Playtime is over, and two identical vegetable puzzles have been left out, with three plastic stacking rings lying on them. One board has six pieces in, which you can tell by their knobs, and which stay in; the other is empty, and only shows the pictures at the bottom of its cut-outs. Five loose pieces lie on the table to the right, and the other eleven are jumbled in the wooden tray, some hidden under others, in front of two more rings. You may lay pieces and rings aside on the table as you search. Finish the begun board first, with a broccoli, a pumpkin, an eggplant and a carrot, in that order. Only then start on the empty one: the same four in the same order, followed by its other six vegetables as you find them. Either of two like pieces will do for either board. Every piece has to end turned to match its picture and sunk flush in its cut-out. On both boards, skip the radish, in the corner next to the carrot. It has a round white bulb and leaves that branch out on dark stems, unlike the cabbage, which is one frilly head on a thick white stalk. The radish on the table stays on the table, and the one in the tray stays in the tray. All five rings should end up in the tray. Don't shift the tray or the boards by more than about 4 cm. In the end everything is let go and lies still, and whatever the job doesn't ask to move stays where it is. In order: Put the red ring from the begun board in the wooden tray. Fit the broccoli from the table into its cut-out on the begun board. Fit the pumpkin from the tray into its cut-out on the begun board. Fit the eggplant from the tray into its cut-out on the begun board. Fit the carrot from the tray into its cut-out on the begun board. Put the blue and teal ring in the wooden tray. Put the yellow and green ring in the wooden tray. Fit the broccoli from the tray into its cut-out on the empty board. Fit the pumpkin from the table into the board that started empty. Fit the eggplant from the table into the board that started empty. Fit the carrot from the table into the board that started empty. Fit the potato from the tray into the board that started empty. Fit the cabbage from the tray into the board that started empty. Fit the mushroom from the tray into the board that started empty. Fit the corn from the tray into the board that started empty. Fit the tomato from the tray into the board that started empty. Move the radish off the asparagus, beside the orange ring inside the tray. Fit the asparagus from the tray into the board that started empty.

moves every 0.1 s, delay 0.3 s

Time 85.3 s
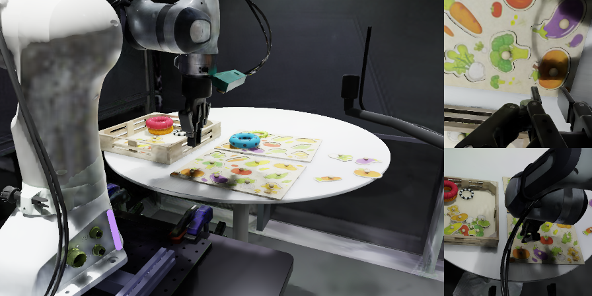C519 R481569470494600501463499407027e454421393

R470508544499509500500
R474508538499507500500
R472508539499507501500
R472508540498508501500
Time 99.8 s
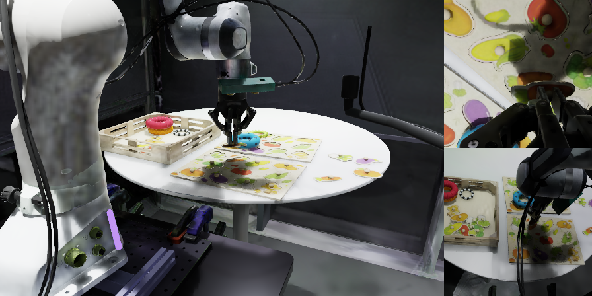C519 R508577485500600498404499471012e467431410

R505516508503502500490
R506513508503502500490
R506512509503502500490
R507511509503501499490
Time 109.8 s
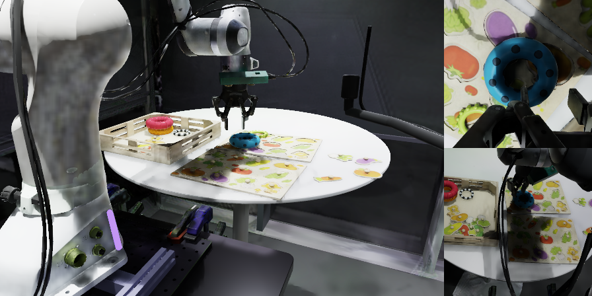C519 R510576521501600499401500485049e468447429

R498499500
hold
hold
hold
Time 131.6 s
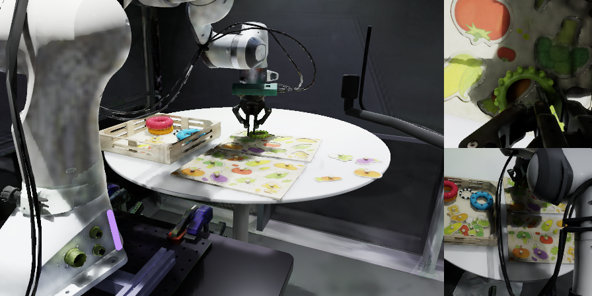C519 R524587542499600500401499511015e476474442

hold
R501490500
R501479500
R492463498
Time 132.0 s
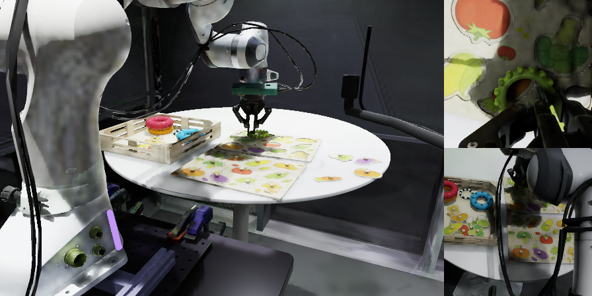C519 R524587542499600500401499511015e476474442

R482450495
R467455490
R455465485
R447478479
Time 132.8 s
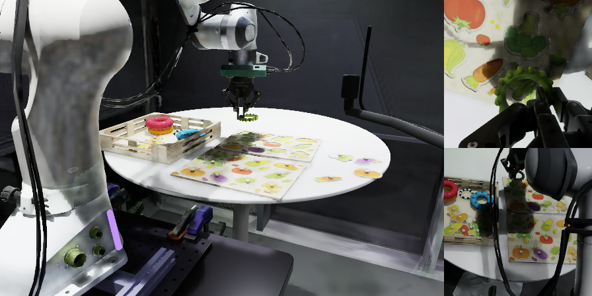C519 R513573544499600500400499509015e470464440

R464490480
R462489480501502498490
R460488480501502498490
R456488479501502498490
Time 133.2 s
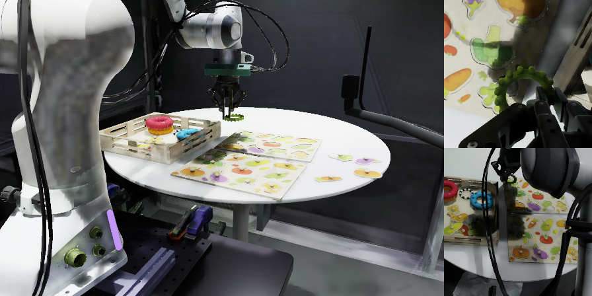C519 R501573542498600499400498509015e465458438

R465490481501502498490
R463490481502502498490
R461490480502502498490
R456490479502502499490
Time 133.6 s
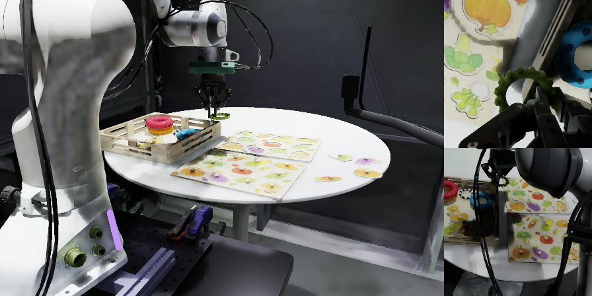C519 R490571540499600499400499509015e461453436

R466491481501502499490
R470500482501502499490
R478509484502503498490
R481515485502503498490
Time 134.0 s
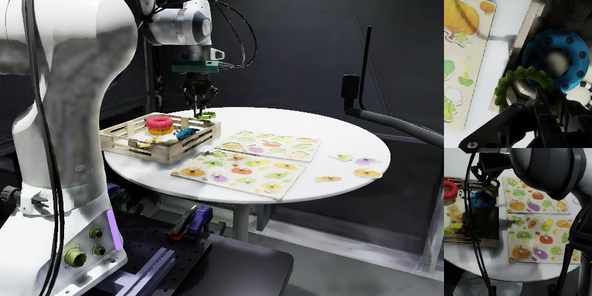C519 R478570538499600499400499509015e456449434

R483516485502503498490
R486512488502502499490
R492511491
R497510493
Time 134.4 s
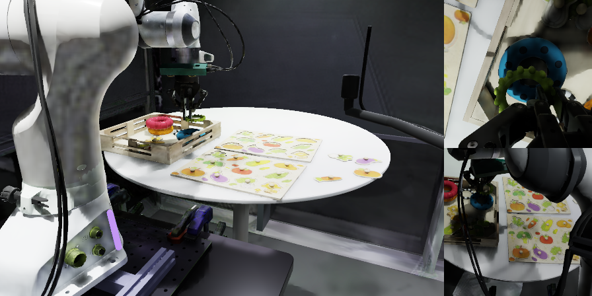C519 R471573535499600499400499509015e453447434

R500510494502502499490
R501511494502502499490
R501511495502502499490
R500511495502502499490
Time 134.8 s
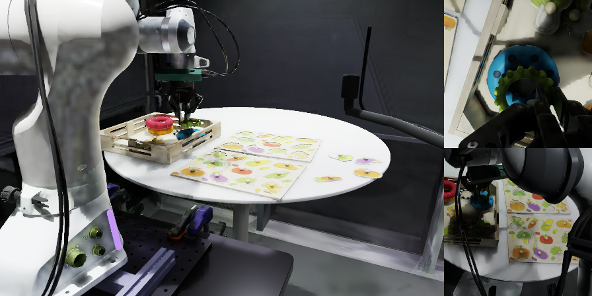C519 R468576534499600499400499509015e452448434

R500510495502502499490
R500507495502502499490
R500504496502502499490
R500501496502502499490
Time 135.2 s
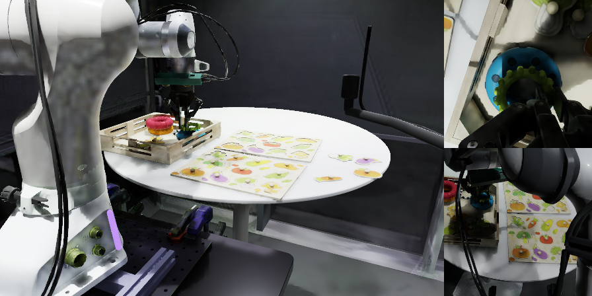C519 R468579534499600499400499509015e452449435

R500500496502502499490
R500500496502502499490
R500500496502502499490
R500500495
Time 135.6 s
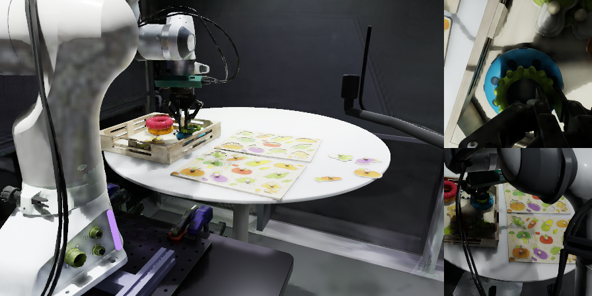C519 R468580534499600499400499509015e453450435

R500499495
R500497495
R500496495
R500497496
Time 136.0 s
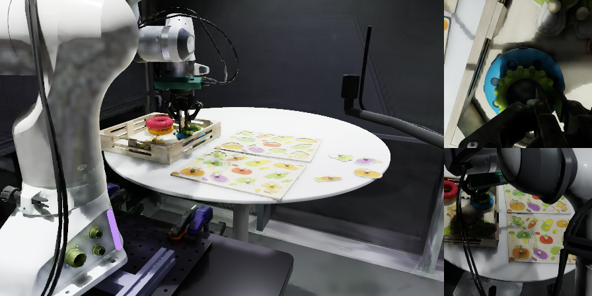C519 R468581534500600500401500510015e453449435

R500497498
R500498500
hold
hold
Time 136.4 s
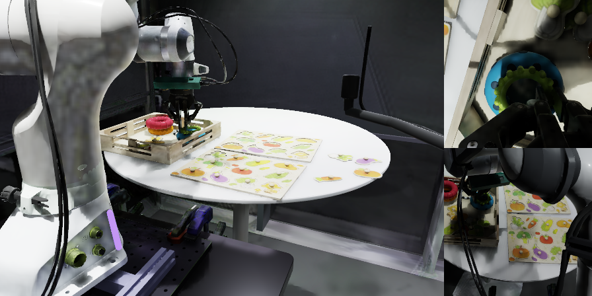C519 R468581532500600500401500511015e452448435

hold
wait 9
R500500501499500500515
R500500500499500500515
R500500500499500500515
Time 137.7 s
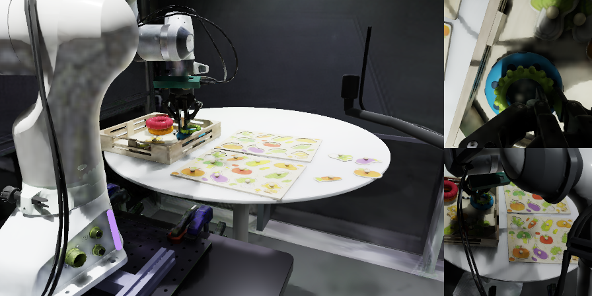C519 R468580532500600501401500511015e452448434

R500500500499500500506
hold
hold
hold
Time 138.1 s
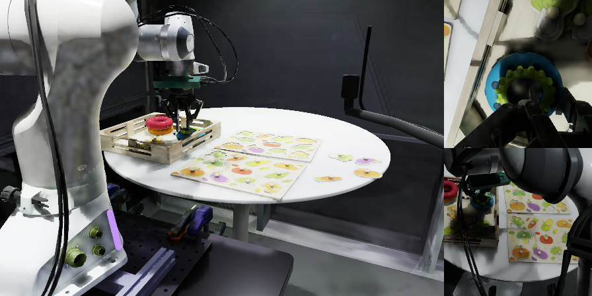C519 R468580532500600501401500511030e452448434

hold
hold
hold
hold
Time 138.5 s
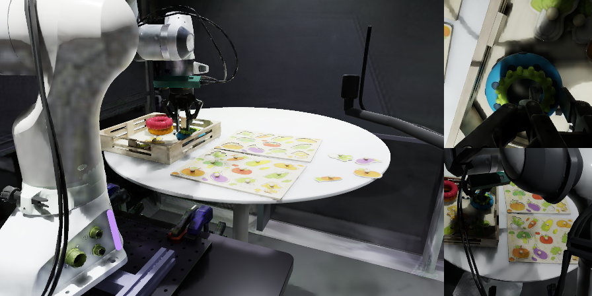C519 R468580532500600500401500511029e452448434

hold
R500492501
R500483501
R491474492499504500500
R482468482497507501500
R472470470496509501500
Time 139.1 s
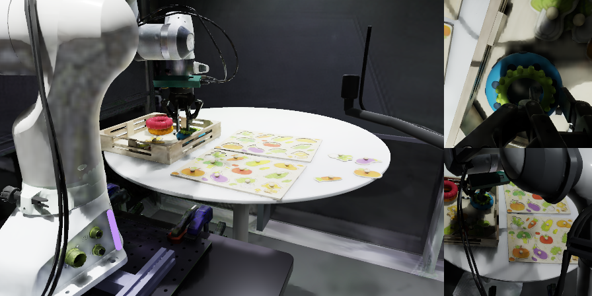C519 R468580532500600500401500511029e452448434

R464474461495510501500
R463481457496509501500
R465485457496509502500
R470488460497508502500
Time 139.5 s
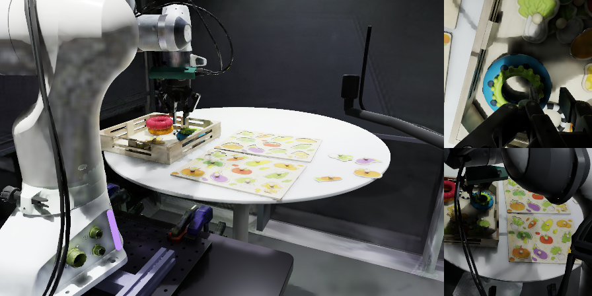C519 R464574531499600497401500517029e451445432

R475489464497508502500
R479490469498507502500
R482490473498506502500
R483491477498506503500
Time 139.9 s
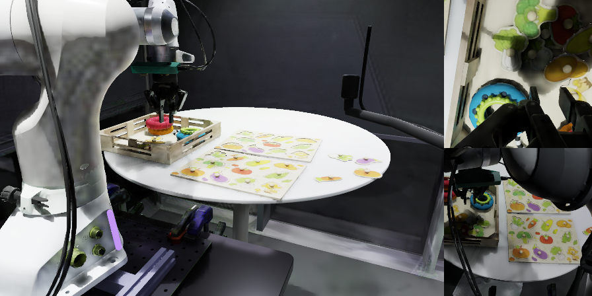C519 R455571522499600492403501524029e448440427

R484491479498506503500
R485492481498506503500
R485492482499506503500
R485493482499506503500
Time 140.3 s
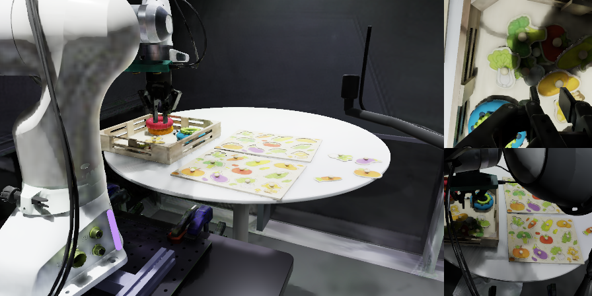C519 R452569517499599489404502529029e446437424

R485493483499506503500
R487493485499505503500
R489493487500504503500
R491493489500503503500
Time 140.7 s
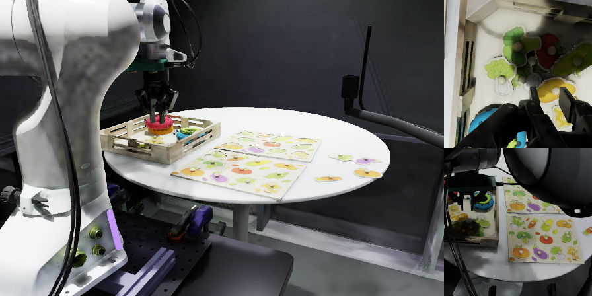C519 R450569515498599488406502533029e446437424

R492494489500502503500
R492494489500502503500
R492494490501502503500
R493494491
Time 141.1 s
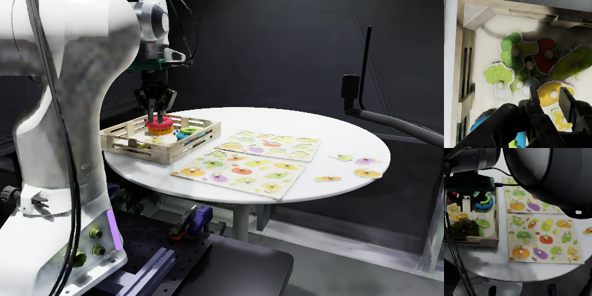C519 R449569514498599487406503535029e445436423

R496495494
R499497497
hold
R503502502
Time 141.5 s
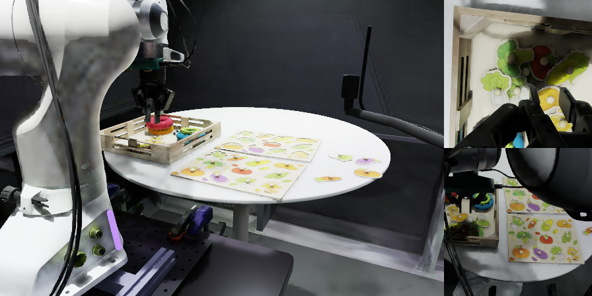C519 R447568512495599486407501537029e445435422

R503504504
R502504504
R500503503
R499503503
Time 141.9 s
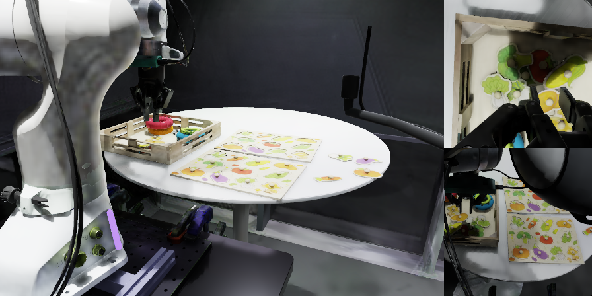C519 R447566510495599487407500537029e445434420

R499503503
R500503502
R500503502
R501502502
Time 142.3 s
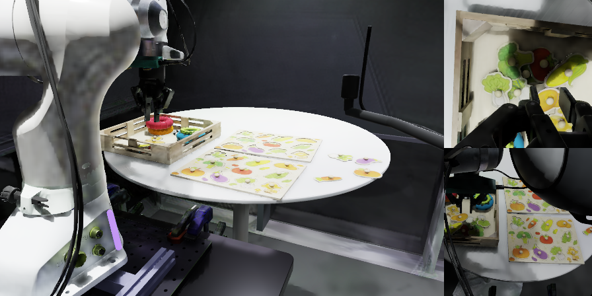C519 R447567511495599488407500536029e445434420

R501501502
R501500502
R500499503
R500499503
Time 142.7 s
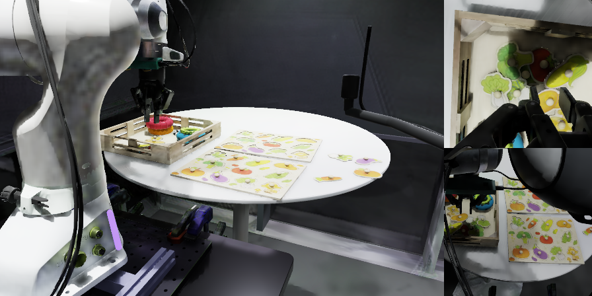C519 R447567511495599487407500536029e445434420

R500499502
hold
hold
hold
hold
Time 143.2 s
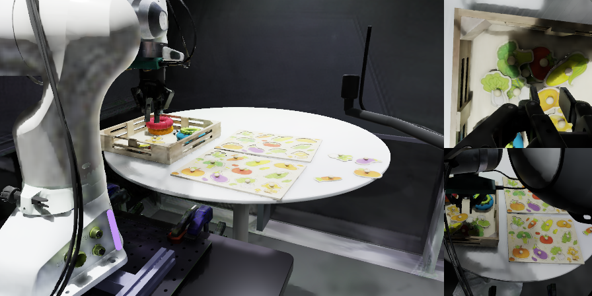C519 R447567511495599488407500536029e445434420

R504507493502507500500
R508514486505514500500
R514523478507521499500
R516528470508524499500
R512520472506519499500
R510516473506518500500
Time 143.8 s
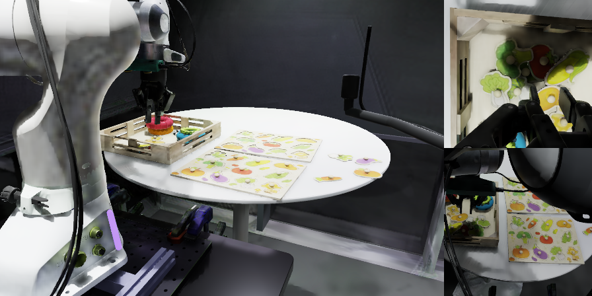C519 R448570511494599490409498542029e445434421

R508511476506517501500
R507509478506516501500
R506505479505514501500
R503504482504511500500
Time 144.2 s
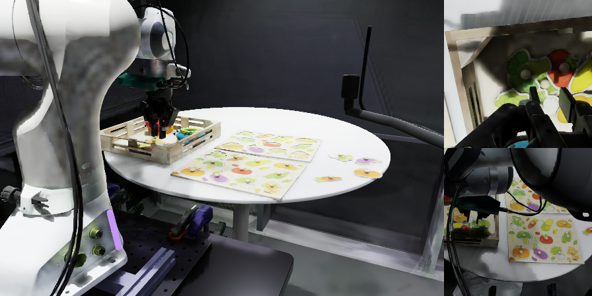C519 R452578506493600497418495557029e446434421

R500503486503508500500
R498503489503507500500
R498504491503506501500
R497505492502506501500
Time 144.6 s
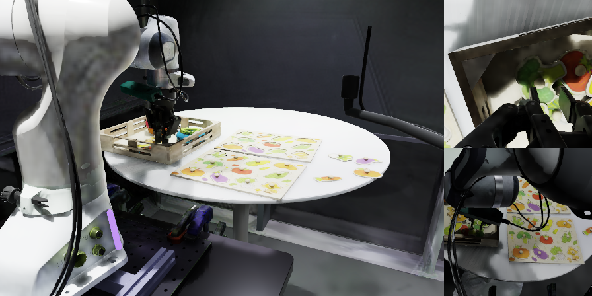C519 R455583503492600503425492566029e446434421

R497507492502505501500
R497507493502504501500
R496505494502504500500
R496503495501503500500
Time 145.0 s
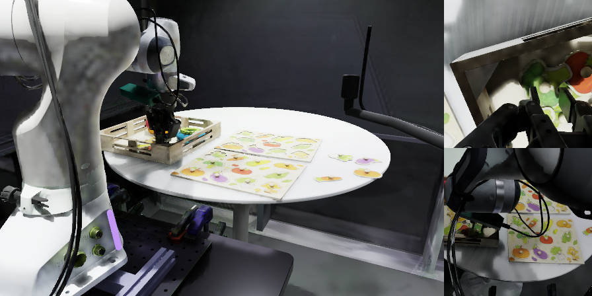C519 R455584502492600504428491569029e446434421

R496501495
R496499495
R496499496
R496499496
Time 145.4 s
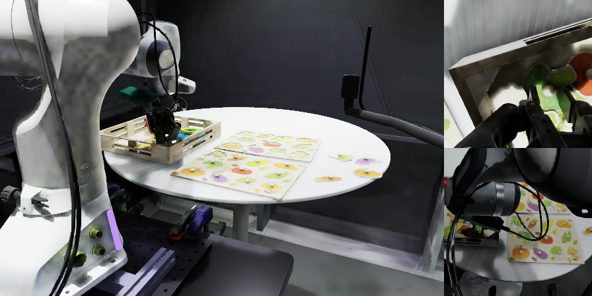C519 R456586501492600505429491570029e447435422

R496499495
R498499495
R500498496
R500497497
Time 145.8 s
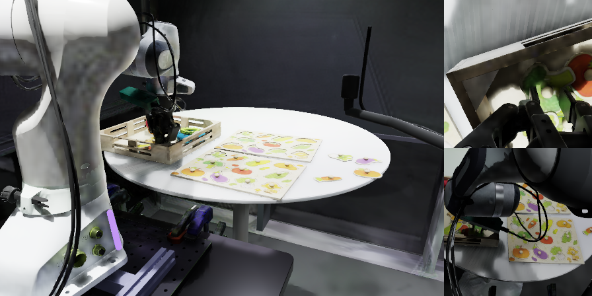C519 R455586501492599506430490571029e447435422

R500497498
R500497498
R500497499
R501498500
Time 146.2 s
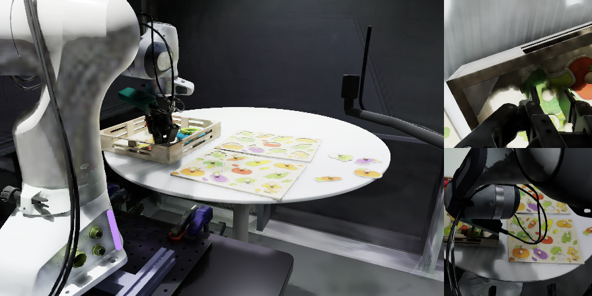C519 R454586500492599506431490571029e447435421

hold
hold
hold
hold
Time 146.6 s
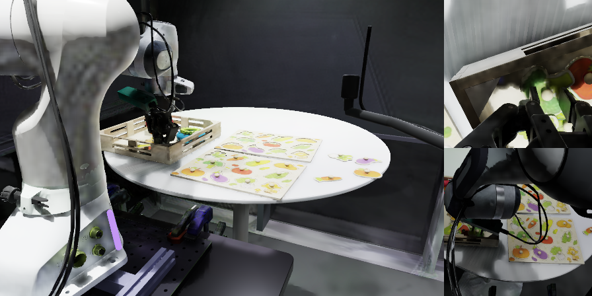C519 R454586500492599506431490571029e447434421

R500501500500500500471
R500500500500500500471
R500500500500500500475
R500500500500500500484
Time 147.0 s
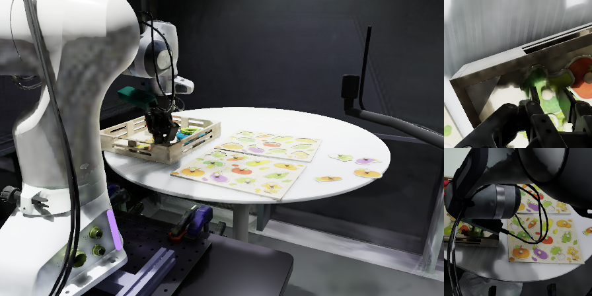C519 R455586500492599506430490571027e447434421

R500501500500500500488
R500501500500500500488
R500501500500500500488
hold
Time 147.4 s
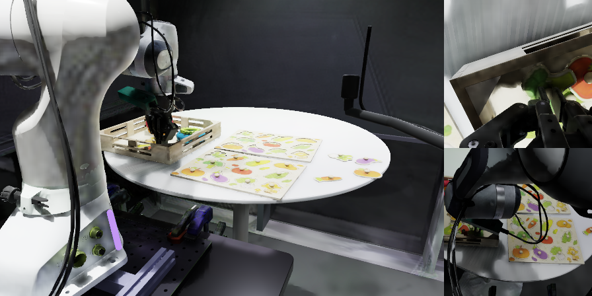C519 R454586500492599506430490571012e447434420

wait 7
R499500499
R497499498
R495498497
R494497497
R493496496
R492496496
R493485497
R494473498
R500458500500492499490
R505447502499484498490
R519451506499478497490
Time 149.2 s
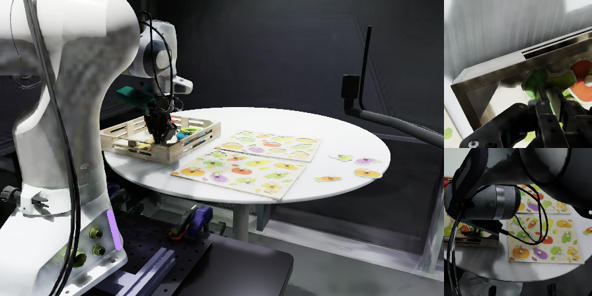C519 R454585499492599506430490571012e447433419

R532459512500475497490
R531474512500480498490
R537487516499479498490
R540496519498478497490
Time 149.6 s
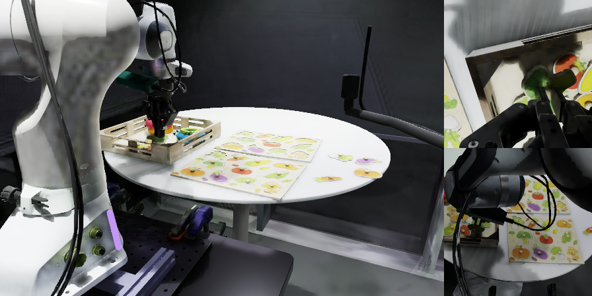C519 R455573501493600505422491561012e447429413

R533499519498480497490
R537502523498479498490
R539504525498478498490
R535505523498481498490
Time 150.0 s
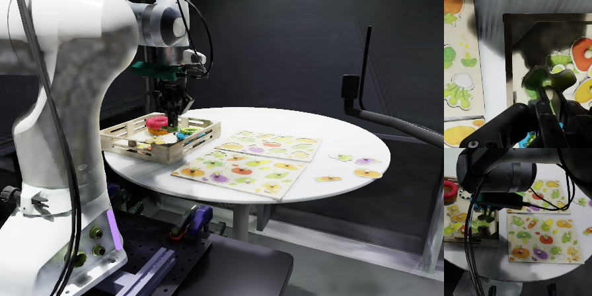C519 R467567504495600504410494543012e450428411

R538505525498479498490
R540505526498477498490
R534504524498480498490
R538503525498479499490
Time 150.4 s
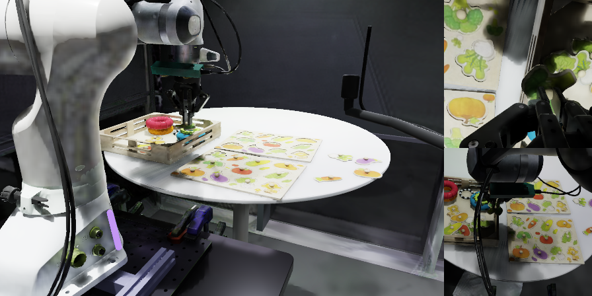C519 R475568508497600503404496529012e453431414

R540503527498478499490
R534503524498480499490
R536504526498479499490
R538505527497477499490
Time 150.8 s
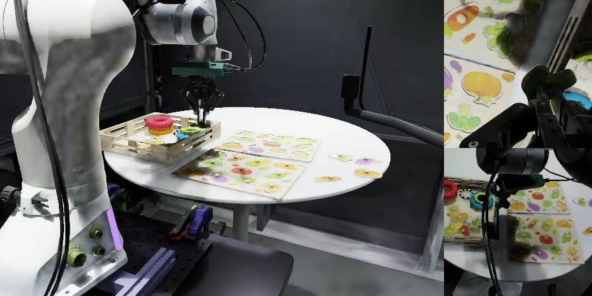C519 R486568512498600501401498511012e457434419

R531504526498480499490
R535504527498479499490
R537505528497477499490
R532504525497480500490
